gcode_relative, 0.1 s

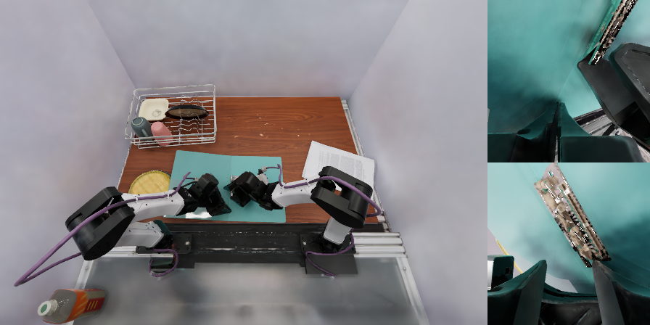R 203 63 30, 49 49 -72, -52 -50 -69, 51. L 134 73 13, 22 -50 -84, 37 -76 54, 0. Camera -110 11 854, 48 0 -88, 0 -100 0

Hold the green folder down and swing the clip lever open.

T1 G91 G1 X0.8 Y0.7 Z6.0 A-0.2 B0.2 C0.2 S50.3
